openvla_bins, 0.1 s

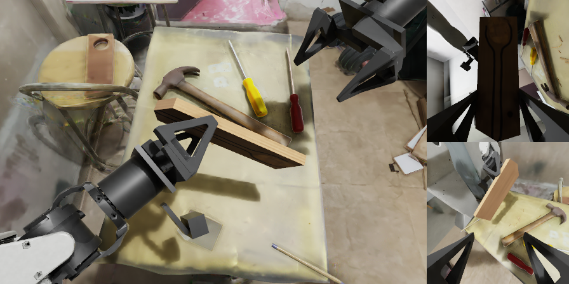R 158 -98 386, -68 68 28, -47 -69 55, 89. L -18 -15 367, 71 -60 37, -34 16 93, 73. Camera 513, 0 -44 -90

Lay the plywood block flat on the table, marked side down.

127 129 124 119 129 136 255 128 126 126 142 129 132 91
